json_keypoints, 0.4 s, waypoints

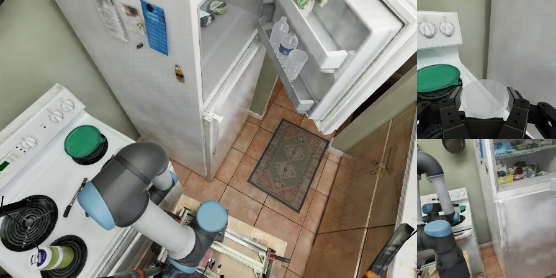R 174 453 163, 76 58 -29, 62 -78 5, 61. Camera -115 -13 1074, 44 10 -89, 22 -98 0
{"arm": {"points": [82.8, 383.1, 198.3, 148.6, 484.7, 161.3, 198.7, 421.7, 165.1]}}

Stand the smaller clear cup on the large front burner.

{"arm": {"points": [30.4, 402.7, 169.4, 93.1, 500.0, 131.7, 122.8, 472.3, 131.7]}}
